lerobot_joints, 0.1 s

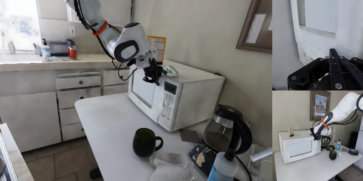R joints 25 31 -31 -112 29 171 82, 739 -99 262, 53 -16 -83, 79 -26 55, 0. Camera 69 -517 526, 71 60 -38, 67 -74 9
{"j1.pos": 24.8, "j2.pos": 30.7, "j3.pos": -31.1, "j4.pos": -112.2, "j5.pos": 28.6, "j6.pos": 171.2, "j7.pos": 82.4, "grip.pos": 0}

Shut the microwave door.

{"j1.pos": 25.9, "j2.pos": 30.2, "j3.pos": -31.9, "j4.pos": -113.4, "j5.pos": 28.0, "j6.pos": 172.9, "j7.pos": 82.1, "grip.pos": 1}
